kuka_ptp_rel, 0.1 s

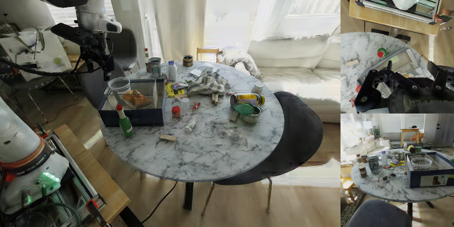R joints 5 -30 -6 -146 2 104 -12, 324 12 289, -23 10 -97, -16 98 14, 84. Camera 125 -572 576, 52 52 -68, 67 -74 -6

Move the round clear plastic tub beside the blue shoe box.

PTP_REL {A1 0.76, A2 1.50, A3 0.29, A4 0.83, A5 0.25, A6 1.50, A7 -1.14}
